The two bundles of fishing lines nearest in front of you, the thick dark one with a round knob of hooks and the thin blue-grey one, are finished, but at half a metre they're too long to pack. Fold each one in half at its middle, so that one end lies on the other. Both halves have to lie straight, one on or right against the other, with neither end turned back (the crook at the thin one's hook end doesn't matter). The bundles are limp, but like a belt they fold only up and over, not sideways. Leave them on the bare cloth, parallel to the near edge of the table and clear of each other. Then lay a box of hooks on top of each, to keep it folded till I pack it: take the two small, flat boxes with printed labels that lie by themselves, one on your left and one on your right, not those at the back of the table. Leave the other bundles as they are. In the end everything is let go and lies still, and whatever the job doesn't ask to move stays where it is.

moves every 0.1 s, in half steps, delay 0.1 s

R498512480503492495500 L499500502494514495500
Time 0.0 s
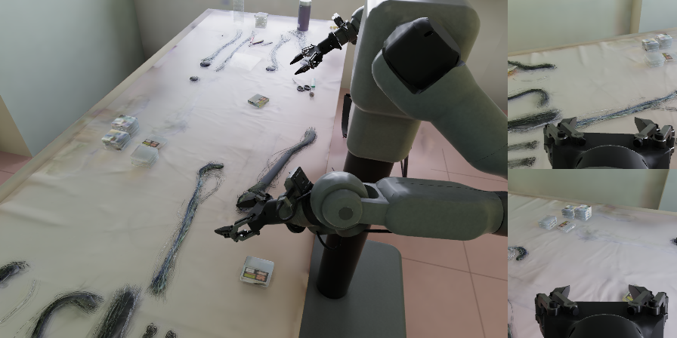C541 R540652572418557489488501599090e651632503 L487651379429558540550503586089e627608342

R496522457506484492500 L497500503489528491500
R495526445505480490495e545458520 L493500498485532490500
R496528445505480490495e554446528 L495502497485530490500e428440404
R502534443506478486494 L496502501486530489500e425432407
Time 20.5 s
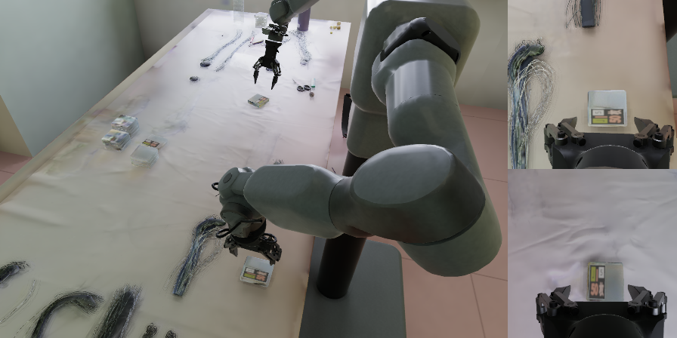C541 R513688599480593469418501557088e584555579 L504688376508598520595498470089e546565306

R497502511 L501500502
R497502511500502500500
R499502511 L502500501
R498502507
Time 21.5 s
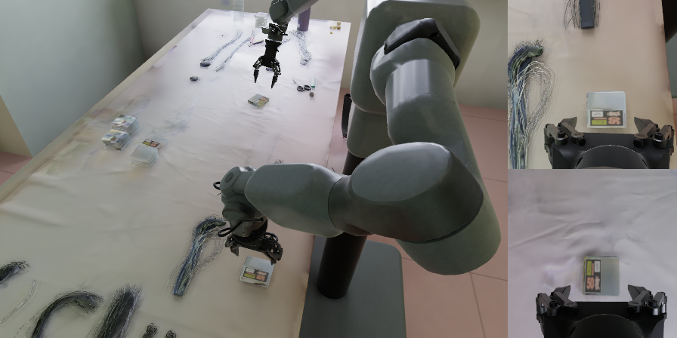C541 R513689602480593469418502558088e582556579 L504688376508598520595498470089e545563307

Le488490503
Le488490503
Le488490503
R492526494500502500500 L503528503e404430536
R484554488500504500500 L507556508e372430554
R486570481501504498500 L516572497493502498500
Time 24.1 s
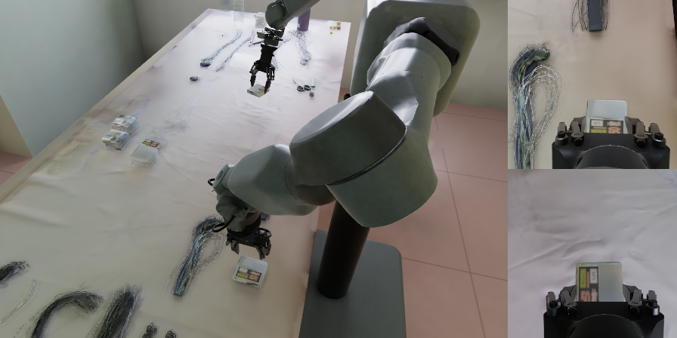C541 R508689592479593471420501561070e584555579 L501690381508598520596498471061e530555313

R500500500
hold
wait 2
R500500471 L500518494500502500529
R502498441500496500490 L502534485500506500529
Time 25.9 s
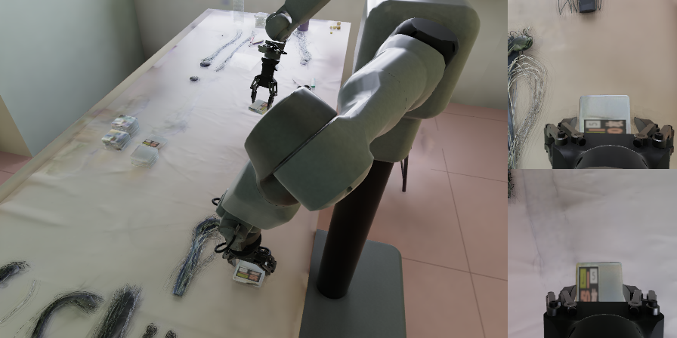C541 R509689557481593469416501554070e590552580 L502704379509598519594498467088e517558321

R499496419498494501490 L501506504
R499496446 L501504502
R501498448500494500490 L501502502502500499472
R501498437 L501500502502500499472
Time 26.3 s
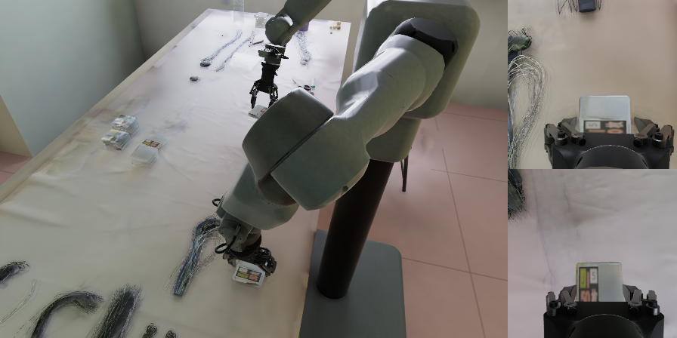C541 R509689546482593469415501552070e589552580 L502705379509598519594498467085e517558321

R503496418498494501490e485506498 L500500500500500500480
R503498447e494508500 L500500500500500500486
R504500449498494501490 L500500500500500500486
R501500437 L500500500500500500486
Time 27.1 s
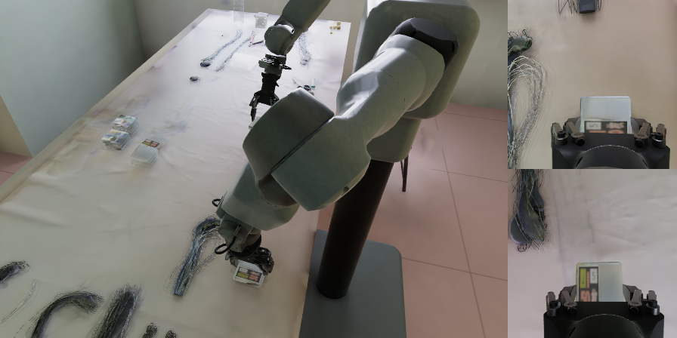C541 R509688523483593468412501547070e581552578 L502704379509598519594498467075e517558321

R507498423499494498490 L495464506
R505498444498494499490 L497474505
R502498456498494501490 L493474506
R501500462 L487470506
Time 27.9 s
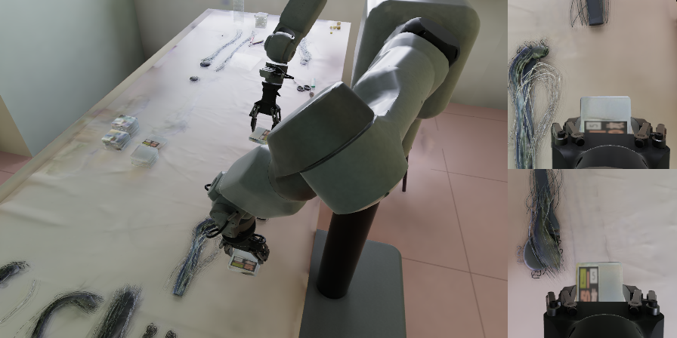C541 R510688505485593467410501544070e571553576 L499693380509598520594498467075e524554317

R501498483 L495488504
R500498487 L495488504
R500498487 L496490501
R500500485 L496490501
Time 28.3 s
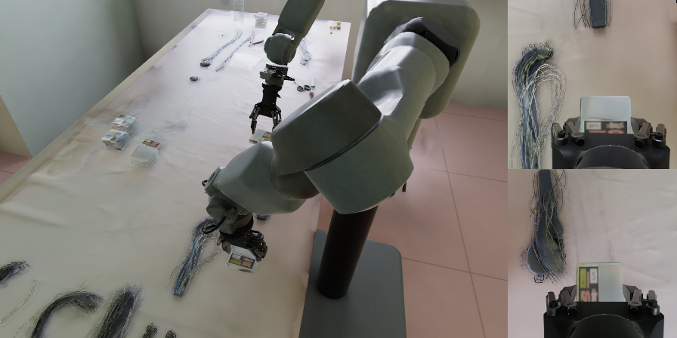C541 R510687502485593467410500543070e567551574 L497691380509598520594498467075e525553316

R502500485e478488490 L497490503
R503500489e478484488 L497492503
R501500496 L499496502
hold
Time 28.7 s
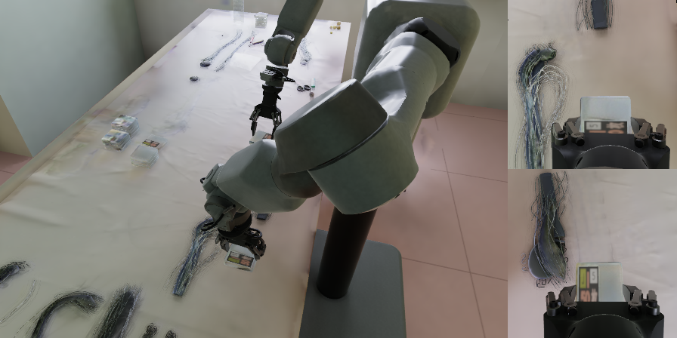C541 R510688500485593467410501543070e564550573 L496690381509598520594498467075e526553316

hold
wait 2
R500498471500496500490 L481498506
R502498441 L461496509500498500490
R506496419499492498490 L447496511
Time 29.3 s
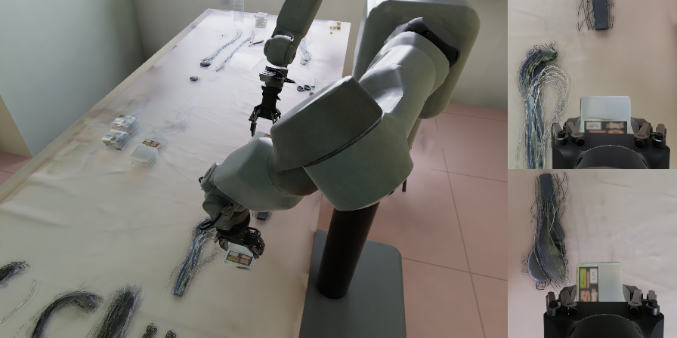C541 R509687497485593467409500542070e562550572 L495689381509598520594498467075e524552317

R509500445499494498490 L468498505
R505500446500494500490 L468498505500498500490
R504500436500494500490e441496463 L461498509
R505496417498492499490e430494452 L447496511501498502490
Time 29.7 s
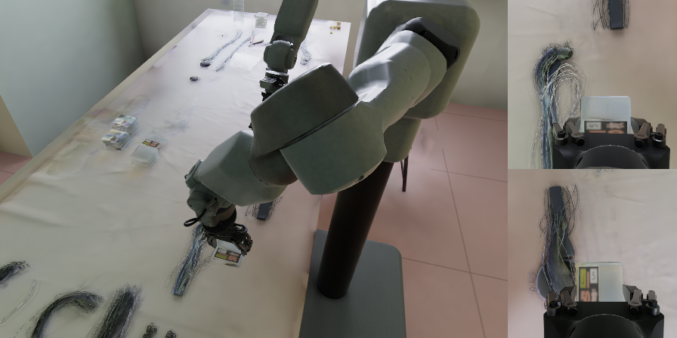C541 R510687485486593467408500540070e553552568 L487688383509598520595498468075e519551321

R506500448499494498490 L466498506
R506500448500494500490 L471500506
R504500436500494500490 L462498511499498498490
R508498419500492500490e435500442 L450496513
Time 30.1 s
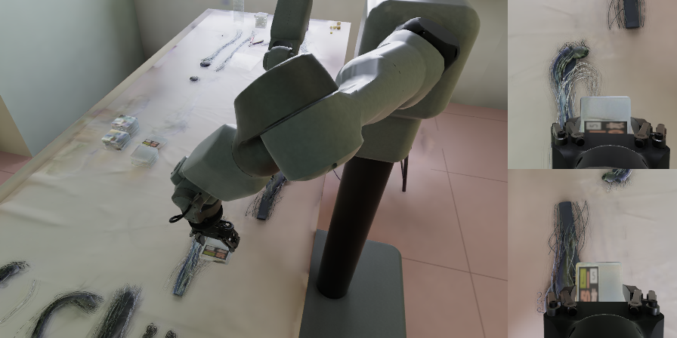C541 R510687474487593466407501537070e543552561 L480688385509598520595498469075e514550324

R507500446e448486450 L464498506
R508498448500492500490 L468504505501498502490
R503500439 L463510509500496500490
R502498422500494500490 L451510512
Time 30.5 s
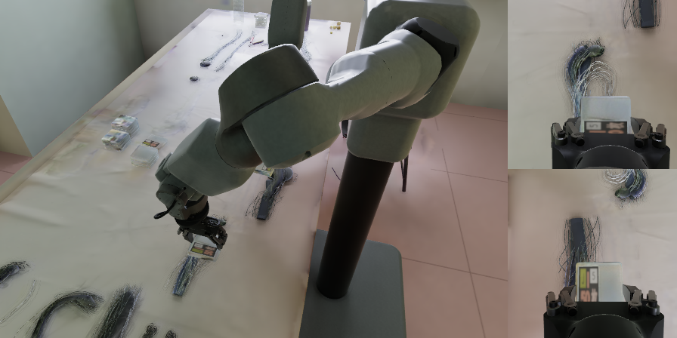C541 R510686462488593466406500534070e534551552 L472688387508598520596498471075e509550329

R505500446499494498490e459490445 L467506508
R504512449498494499490e457492439 L478514502
R500526448502494501490 L481526506
R504528443502494499490 L479526506
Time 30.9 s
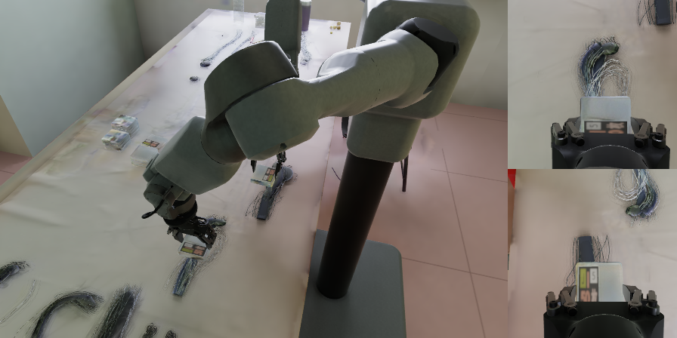C541 R510688450489593465405501532070e526553542 L466690388508598520596498471075e505552333

R509542452 L480532504
R503558466 L482542503
R505552480 L490540501
R506538492 L496532501
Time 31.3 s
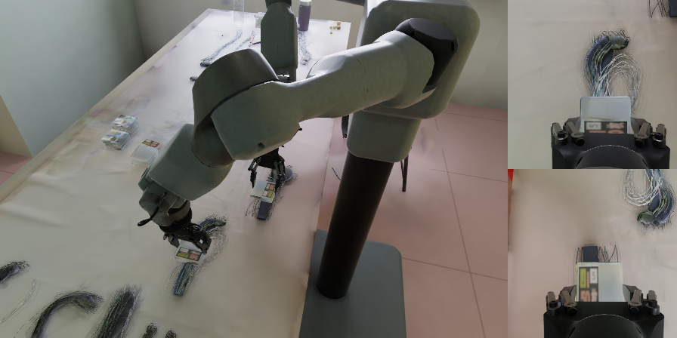C541 R511696442490593465405501530070e520560533 L463697389508598520596498471075e501555337

R502522499 L499520502
R502514501e504520507 L501512502e501514498
R500506500500500500520e505516509 L497504503500498500515e503510495
R499502498498500501520 L498502501500498500515
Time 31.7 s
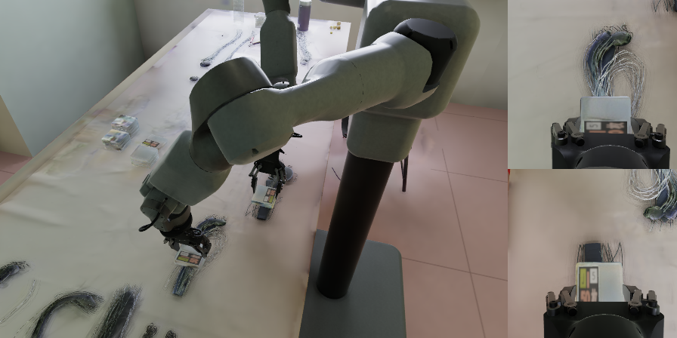C541 R511700442491593466404501529071e519565532 L462701389508598520596498471076e500558339

R498500499499500502516 L499500502502500499512
R500500500500500500505
R504476501 L499476498
R501452502 L499452498
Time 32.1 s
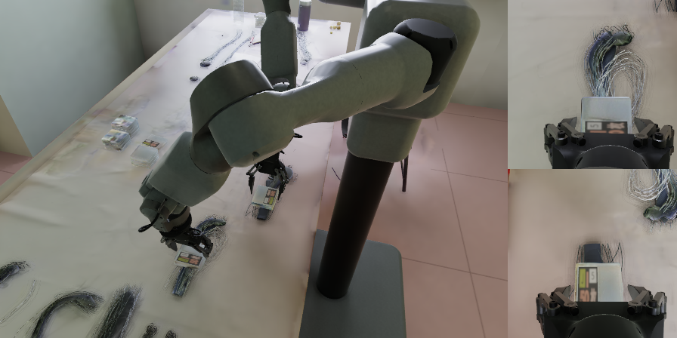C541 R512700442491593465404501529088e520564533 L463700389508598520596497472088e501558338

R501422516 L493422492
R506406534 L493406483
R507398544 L489396478
R505396546e549390538 L489396478
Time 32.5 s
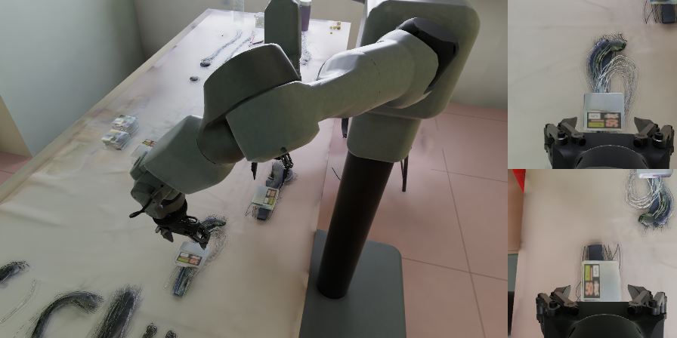C541 R514685446492593465404502529088e524553539 L462684386509598520596497472088e506551332

R500436529e530424516 L494438487
R492476515 L498482499
L506502500
hold
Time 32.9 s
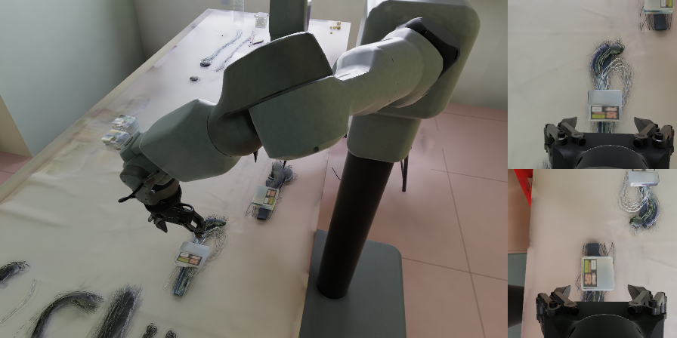C541 R514675450491593465404501529088e529541543 L461674384508598520596498472088e512547327

hold
hold
hold
hold
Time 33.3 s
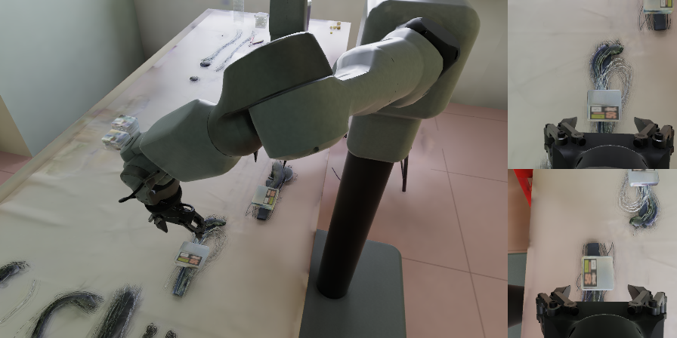C541 R514675451491593465404501529088e529541543 L461674384508598520596498472088e512547327

hold
hold
hold
hold
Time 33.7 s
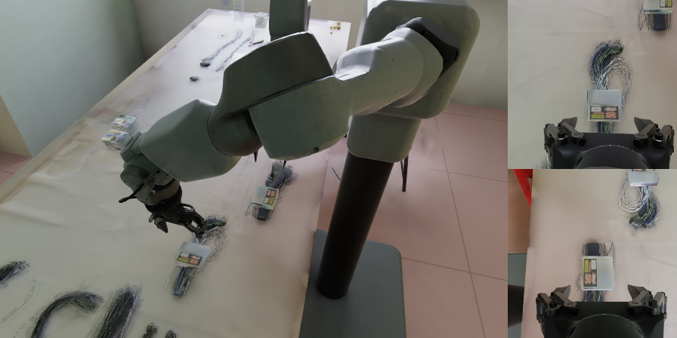C541 R514675451490593465404501529088e529541543 L461674384508598520596498472088e512547327

hold
hold
hold
hold
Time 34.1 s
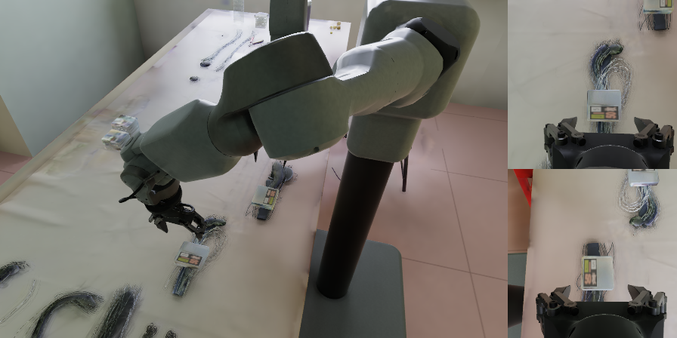C541 R514675451490593465404501529088e529541543 L461674384508598520596498472088e512547327

done
